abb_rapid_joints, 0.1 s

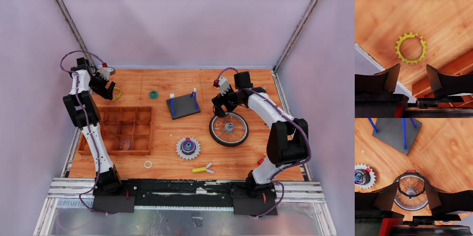R joints 11 94 69 -33 -24 -30, 368 -183 115, 40 49 -78, 74 -67 -4, 80. L joints 20 140 125 -58 24 53, 506 440 46, 38 -30 -87, -59 -80 2, 81. Camera -181 8 936, 51 3 -86, 2 -100 -2
T_ROB_R: MoveAbsJ [10.6,93.6,69.2,-33.4,-23.7,-30.1], vmax, fine, tool0;
T_ROB_R: g_MoveTo 80.2;
T_ROB_L: MoveAbsJ [19.8,140.0,125.3,-58.4,24.1,52.5], vmax, fine, tool0;
T_ROB_L: g_MoveTo 80.8;

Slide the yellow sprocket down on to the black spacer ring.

T_ROB_R: MoveAbsJ [17.3,89.4,63.1,-27.1,-13.2,-16.4], vmax, fine, tool0;
T_ROB_R: g_MoveTo 39.8;
